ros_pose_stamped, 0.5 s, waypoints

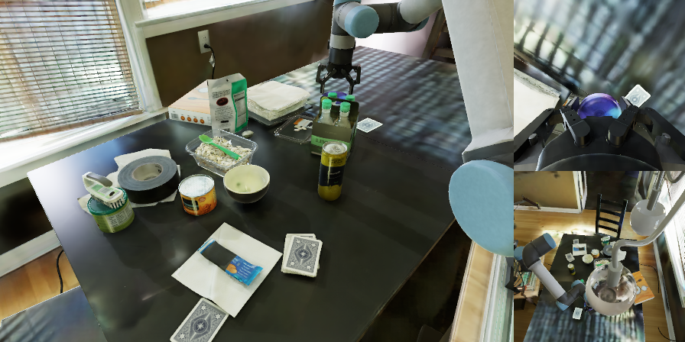R 595 -460 96, 0 1 -100, -91 -40 0, 81. Camera 198 498 525, 50 -62 -60, -80 -60 -4
pose: {position: {x: 0.5953, y: -0.4602, z: 0.0964}, orientation: {x: -0.838, y: 0.546, z: 0.003, w: 0.003}}
gripper: {position: 0.0811}

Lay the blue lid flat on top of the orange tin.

pose: {position: {x: 0.6122, y: -0.3657, z: 0.2647}, orientation: {x: -0.955, y: 0.296, z: 0.003, w: 0.001}}
gripper: {position: 0.0713}
